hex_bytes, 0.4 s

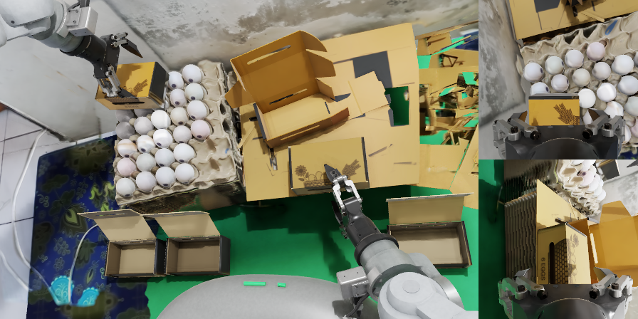R -77 796 239, -39 47 79, 0 -86 51, 97. L -463 684 492, 11 99 10, -12 12 -99, 96. Camera 1006, -30 89 35, 95 32 0

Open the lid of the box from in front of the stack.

8088068228078207F50017C67A37FA8027F87FF000
